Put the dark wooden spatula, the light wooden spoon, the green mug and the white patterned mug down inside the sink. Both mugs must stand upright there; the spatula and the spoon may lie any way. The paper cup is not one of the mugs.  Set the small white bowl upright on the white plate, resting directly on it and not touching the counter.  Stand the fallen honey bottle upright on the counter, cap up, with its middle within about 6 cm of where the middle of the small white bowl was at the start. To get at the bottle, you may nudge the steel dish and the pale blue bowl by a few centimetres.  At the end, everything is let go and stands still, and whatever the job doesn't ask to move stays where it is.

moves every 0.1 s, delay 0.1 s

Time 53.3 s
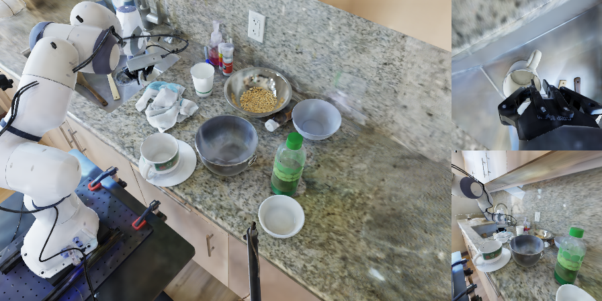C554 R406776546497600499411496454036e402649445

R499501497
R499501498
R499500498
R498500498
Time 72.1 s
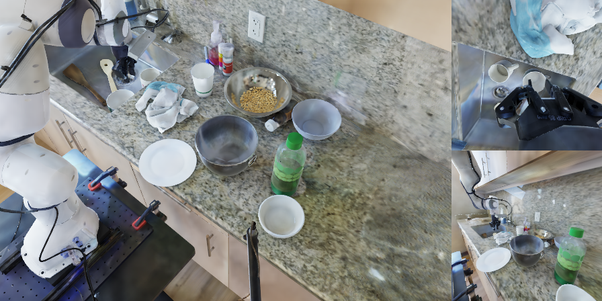C554 R409738510497600498461497408040e403605415

R535454426499520503500
R536455427499520503500
R537458428500521502500
R539459430500521502500
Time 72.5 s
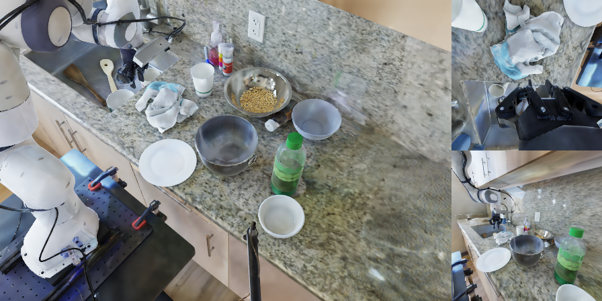C554 R422725489494600496443493418040e399594397

R541461430500522502500
R542463431500522502500
R543465432501523502500
R544466433501523503500
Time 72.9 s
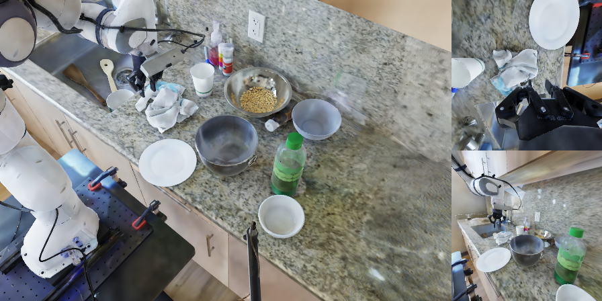C554 R436716467491599495426490434040e392588382

R545468434501523503500
R546470436501523503500
R548473437501523503500
R549475439501522502500
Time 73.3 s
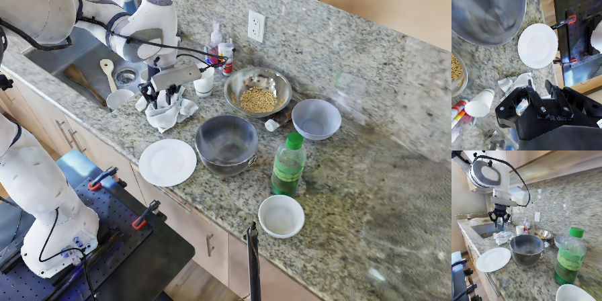C554 R451708446487599496413487453040e387586372

R552477439501522502500
R555479439500521502500
R560480439499521502500
R565481440498520502500
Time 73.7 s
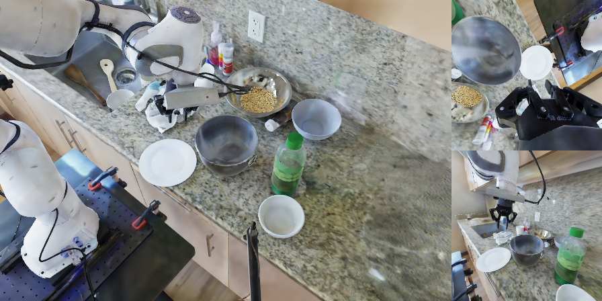C554 R465703426483599500405484475040e386586367

R571482442497519501500
R575485443497519502500
R579489445496518502500
R583491445496517503500
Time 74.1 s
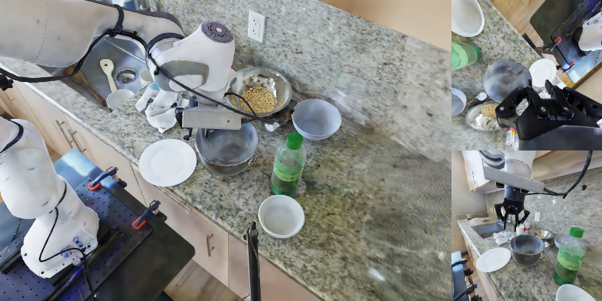C554 R482697408482598504402482495040e391587367

R587493447496516503500
R590494448496515503500
R592496451496510502500
R594497455497506502500
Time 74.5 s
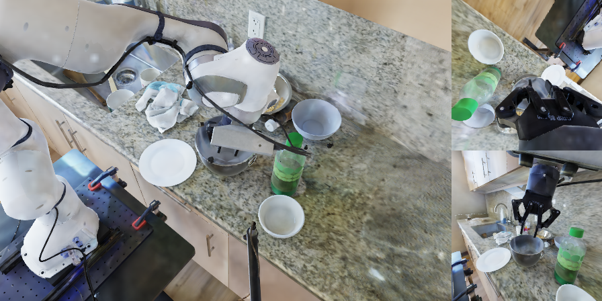C554 R503695392481598505403481512040e405589370

R596500459498503502500
R598503461
R599512462
R599520463
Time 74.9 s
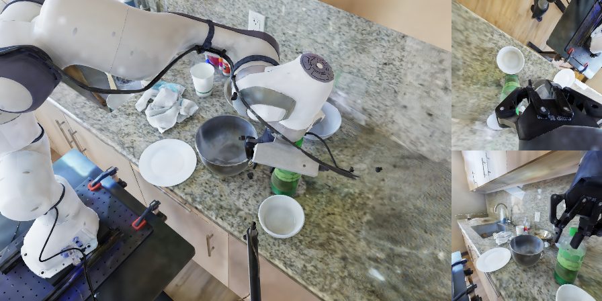C554 R526694379480598504403480515040e424597373

R591533468
R583544473
R566559482
R552570488
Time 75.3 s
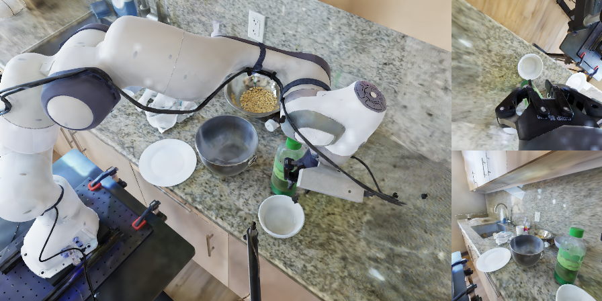C554 R546704369479598504403479516040e442610374

R535572496
R526569501
R519553504
R516538506500499497500
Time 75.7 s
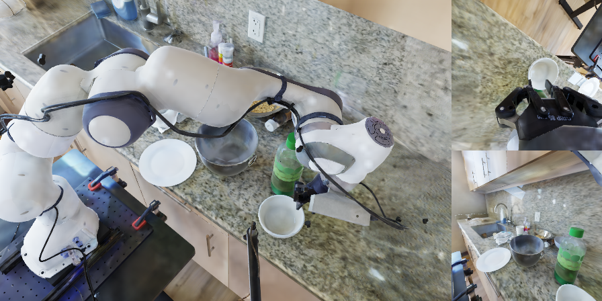C554 R550725367477597503404476515040e452621375

R514521506501499496500
R514511505501500496500
R513505505501500497500
R512504505501500497500
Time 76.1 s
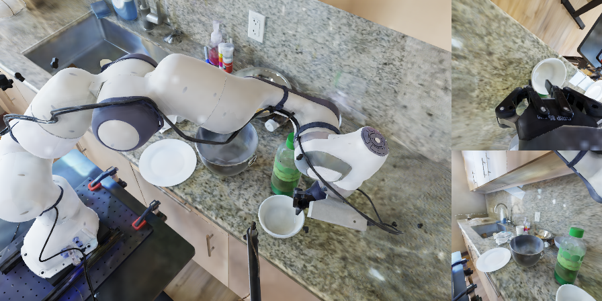C554 R551729368477597502404477515040e454623375

R512504505501500497500
R512504505501500497500
R510504504
R508504502
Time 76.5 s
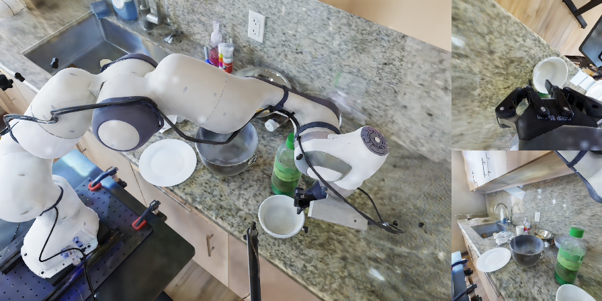C554 R552729369479598503403479515040e454623375

R506503501
R505502500
R503501499
hold
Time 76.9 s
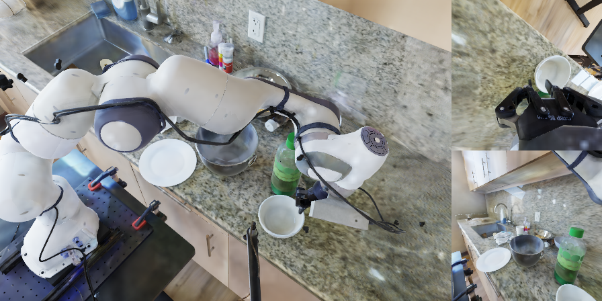C554 R554730369480598503403479514040e454624375

hold
hold
hold
hold
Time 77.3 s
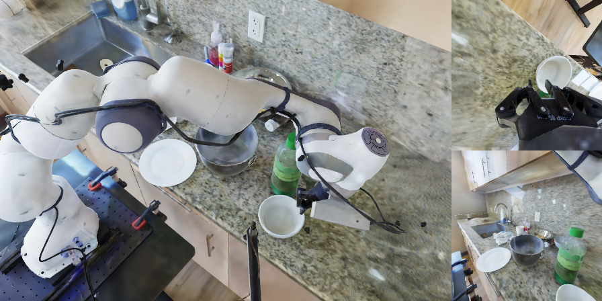C554 R554730369480598503403479514040e455625375

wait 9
R497509501
R495518501
R493529502
R492537502
R493534501
R495528500
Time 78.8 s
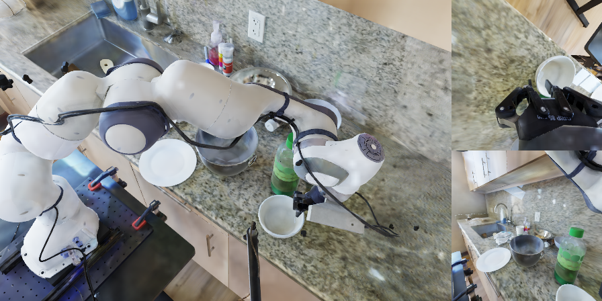C554 R552738369478597503404478514040e456627376

R497517500
R499508500
R501503500500500498460
R501501500500500498460
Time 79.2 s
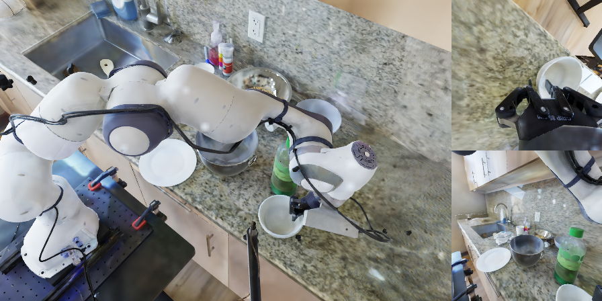C554 R551742369478597503404477514036e456628376

R501501500500500498464
R500501500500500498474
R499501500500500499484
R498500500500500499491
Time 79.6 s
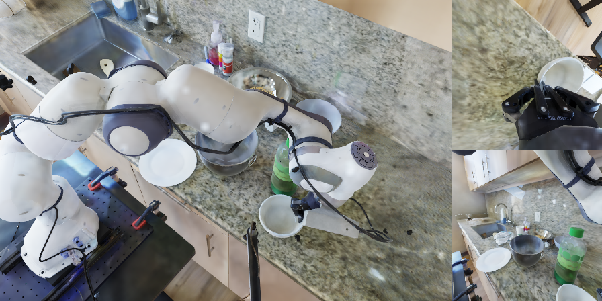C554 R551742369479598503403479514008e456628376

R499501500500500499492
R499501500500500500492
hold
hold
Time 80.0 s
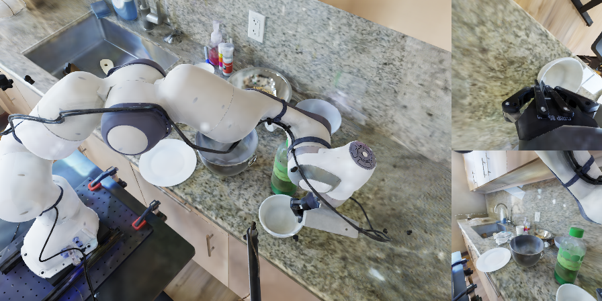C554 R551742369480598503403479514008e456627376

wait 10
R499492500
R499483500
R498467501500497500492
R498452501500493500492
R498455501500494500492
